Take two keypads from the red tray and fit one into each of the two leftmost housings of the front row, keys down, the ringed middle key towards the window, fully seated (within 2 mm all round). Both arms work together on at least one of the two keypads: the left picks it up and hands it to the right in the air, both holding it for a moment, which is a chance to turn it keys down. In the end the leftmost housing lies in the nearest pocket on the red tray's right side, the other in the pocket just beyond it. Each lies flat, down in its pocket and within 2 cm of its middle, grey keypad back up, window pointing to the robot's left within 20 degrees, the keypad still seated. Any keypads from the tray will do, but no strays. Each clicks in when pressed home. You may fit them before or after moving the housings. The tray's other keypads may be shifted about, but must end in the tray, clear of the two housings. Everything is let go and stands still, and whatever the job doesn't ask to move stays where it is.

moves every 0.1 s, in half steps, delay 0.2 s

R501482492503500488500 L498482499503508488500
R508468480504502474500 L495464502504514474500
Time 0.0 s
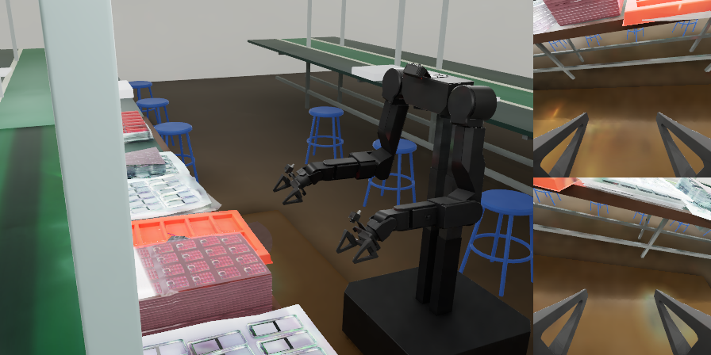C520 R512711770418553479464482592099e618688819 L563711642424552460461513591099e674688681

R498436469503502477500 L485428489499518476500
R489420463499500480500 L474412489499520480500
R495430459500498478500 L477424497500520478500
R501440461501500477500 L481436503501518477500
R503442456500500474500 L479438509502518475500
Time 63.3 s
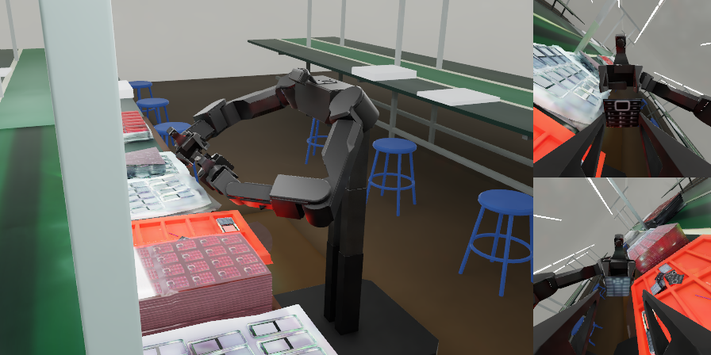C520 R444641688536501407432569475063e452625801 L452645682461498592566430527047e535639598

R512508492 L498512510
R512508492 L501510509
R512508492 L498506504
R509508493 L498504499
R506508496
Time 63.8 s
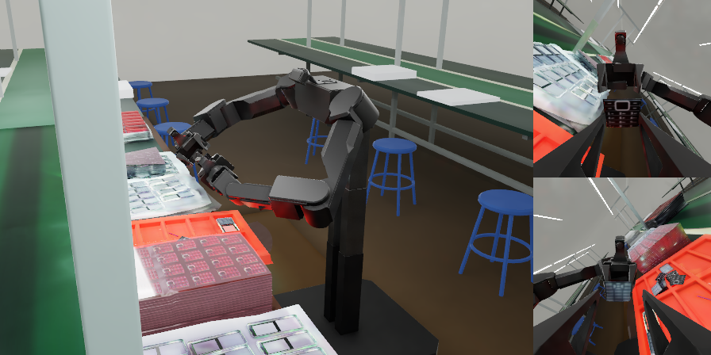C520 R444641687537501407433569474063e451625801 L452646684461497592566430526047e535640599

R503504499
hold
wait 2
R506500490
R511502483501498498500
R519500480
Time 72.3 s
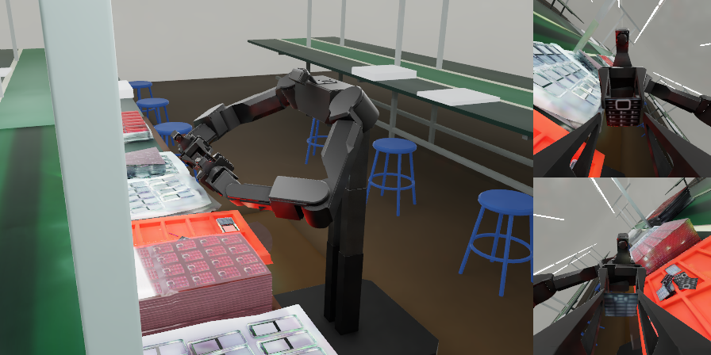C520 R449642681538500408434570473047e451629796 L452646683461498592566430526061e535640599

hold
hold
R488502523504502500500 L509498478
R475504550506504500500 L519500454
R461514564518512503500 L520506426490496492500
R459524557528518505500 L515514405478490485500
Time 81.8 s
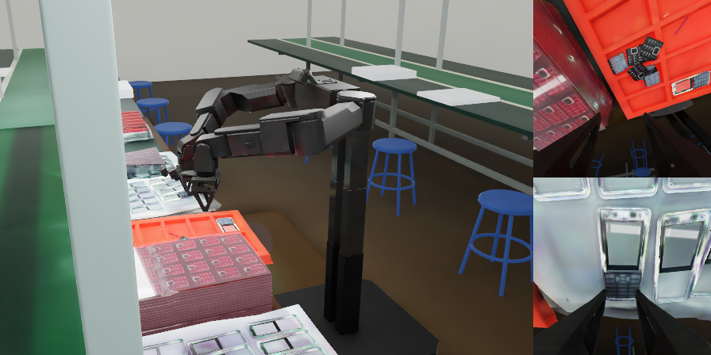C520 R426694737500600501461499592042e449614801 L458657618500600500508500600062e529585593

R497510492499500502495
R505516493
R509524495
R507520494e503520497
R509516495e502518496
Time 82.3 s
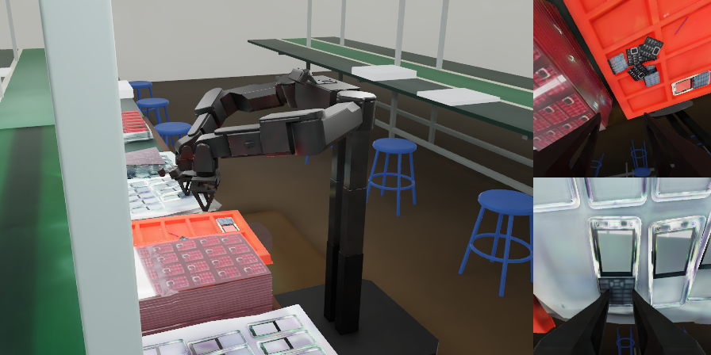C520 R424695738498600500462499592033e449614801 L458657618500600500508500600062e529585593

R509516495
R509514495
R509502495
R507488494
R504474502
R501462509
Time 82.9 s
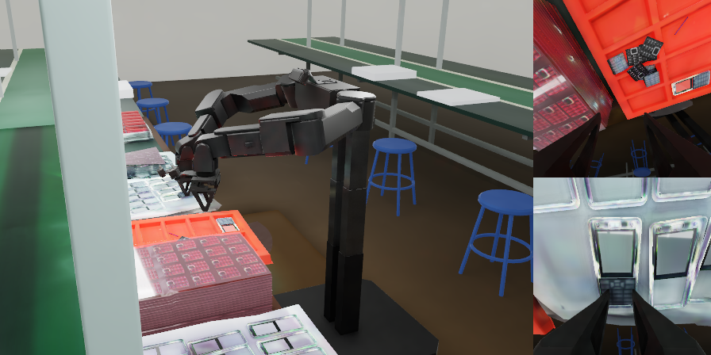C520 R424695738498600500462499593033e449615801 L458657618500600500508500600062e528585593

R497460507499498502540
R487460510498500506540
R487478501498500504528
R490490494497500503508
R487492490
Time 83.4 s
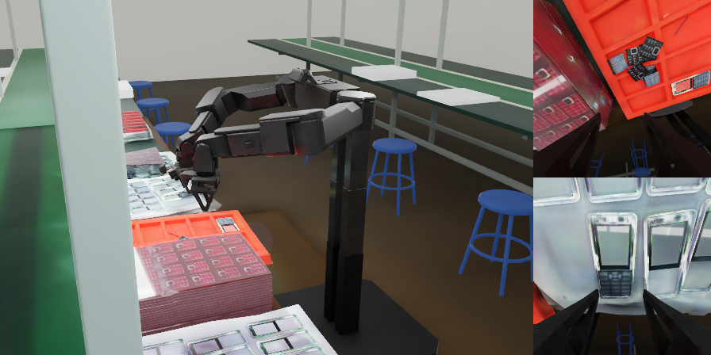C520 R425692740500600501461499592069e450613803 L458657618500600500508500600062e528585593

R489496489
R489502489
R492502488
R497502486
R500498489
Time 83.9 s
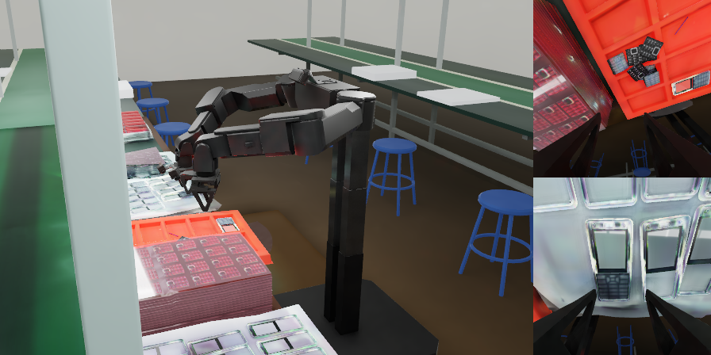C520 R424692740499600500462499592073e450613803 L458657618500600500508500600062e528585593

R499496491
R499496491
R499496491
R499496491
R500496496
R499496497
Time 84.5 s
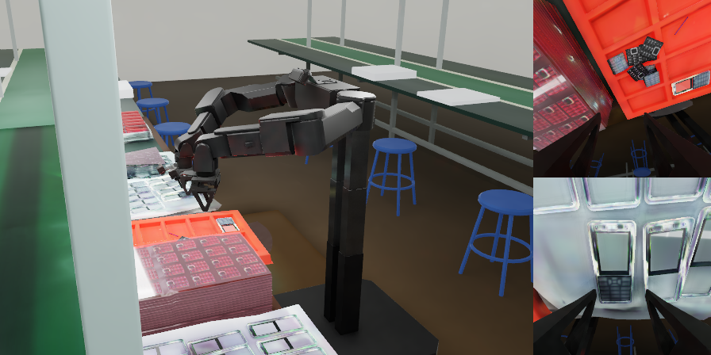C520 R424693739499600500461499592073e449614802 L458657618500600500508500600062e528585593

R498496499
R498496499
R498496499
R498496499
R498496499
R498496499
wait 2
R499502493
R496506488
R496510483
R496514488
R496518494
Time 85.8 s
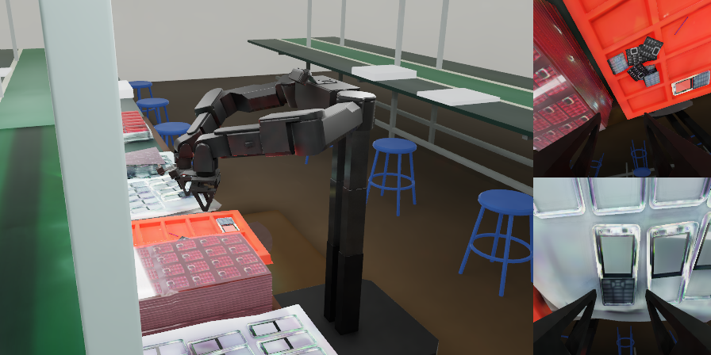C520 R423693737498600500461500592073e449614801 L458657618500600500508500600062e528585593

R498522499
R502518501
R504512502
R506506500503500499495
R506504500503500499495
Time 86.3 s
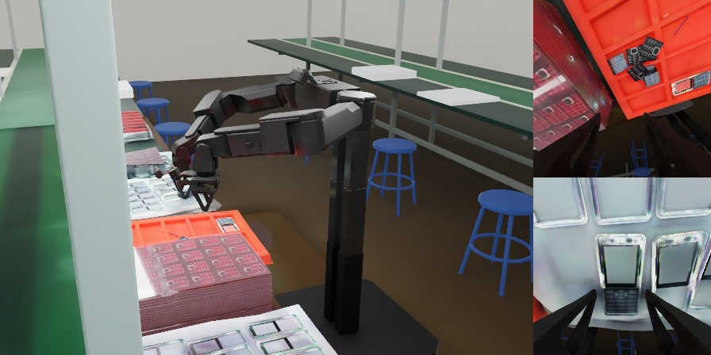C520 R421695735498600499461500592073e448616798 L458657618500600500508500600062e528585593

R507502499501498498492
R506502500501498498492
R504502502503500499492
R503502503503500499492
R504498502500500500492
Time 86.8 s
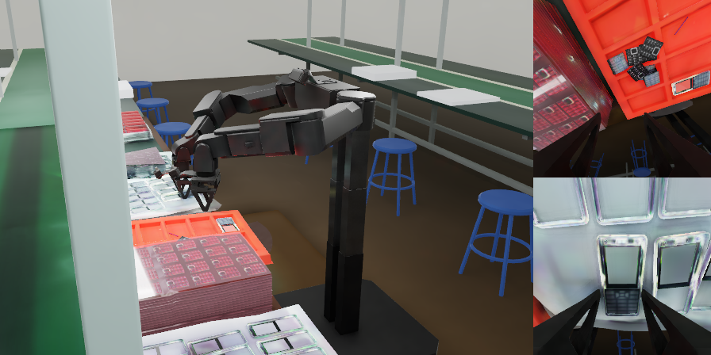C520 R421695735498600500461500592060e448616798 L458657618500600500508500600062e528585593

R502492501500500500492
R501488503500500500492
R500482504502500501495
R500474504502500501495
R497466501499500502506
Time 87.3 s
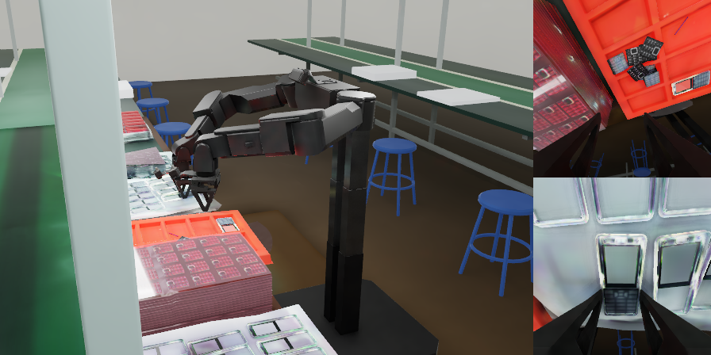C520 R422695735499600500462500592053e448615798 L458657618500600500508500600062e528585593

R491458501
R492456503
R493468508
R492480510
R494488510
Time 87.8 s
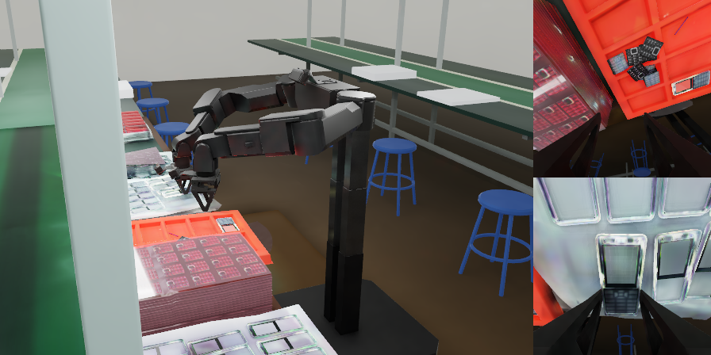C520 R423690733500600500461500592053e447613798 L458657618500600500508500600062e528585593

R494490510
R494490510
R495490507
R497492503
R500494500
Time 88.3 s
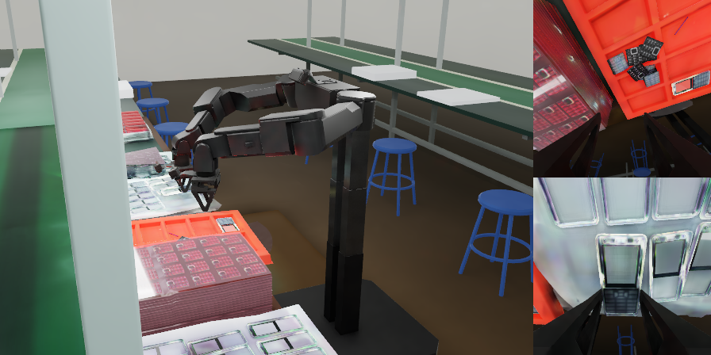C520 R422688735499600500462499592053e448612799 L458657618500600500508500600062e528585593

hold
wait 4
R504474491500492500500
R507452483500486500500
R511454463499474502500
R516474450499464502500
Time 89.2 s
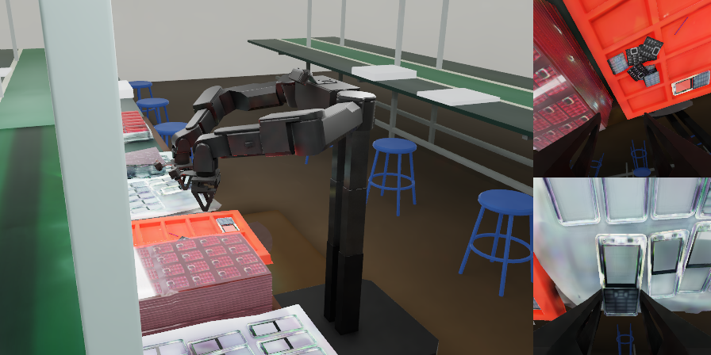C520 R423685734500600500459500591053e447611799 L458657618500600500508500600062e528585593

R527500444500460500500
R530504432500458500500
R530504432500458500500
R525502434499458502500e482482443
R523504438501460503500e483480441
